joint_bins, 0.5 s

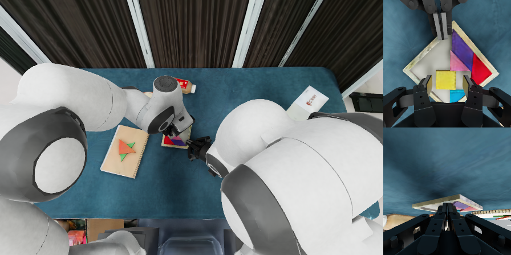R joints 37 21 -10 -150 155 132 -37, 413 10 28, 55 61 -57, -75 67 0, 1. L joints 9 23 -26 -135 22 154 58, 471 73 36, -1 -1 -100, -66 75 0, 48. Camera 111 -9 867, 41 2 -91, 2 -100 -1

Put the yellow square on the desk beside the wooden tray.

128 128 128 128 128 128 128 0 124 132 132 129 131 131 126 143
